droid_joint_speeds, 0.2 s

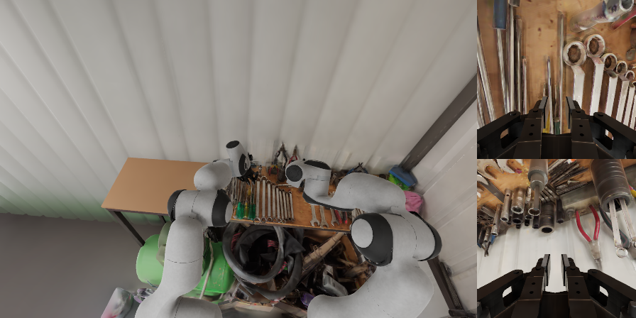R joints -32 25 41 -112 -95 145 -119, 721 -225 230, 68 -35 -64, 46 89 1, 15. L joints -1 48 -12 -83 -13 133 -44, 710 53 62, 0 -33 -95, -3 -94 33, 22. Camera -63 76 1146, 66 5 -75, 8 -100 1

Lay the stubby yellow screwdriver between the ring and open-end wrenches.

[-0.23, -0.22, 0.00, -0.19, 0.05, 0.09, 0.03, 0.83, 0.04, 0.04, 0.00, 0.00, -0.01, 0.01, 0.06, 0.74]
